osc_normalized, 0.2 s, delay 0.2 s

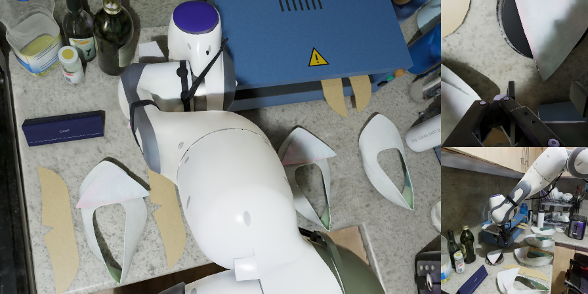R 652 57 88, -1 -12 -99, 100 -1 -1, 64. Camera 301 203 953, 27 -23 -94, -6 -97 22

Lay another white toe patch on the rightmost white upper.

[0.009, 0.010, -0.001, 0.008, -0.007, -0.020, -0.45]
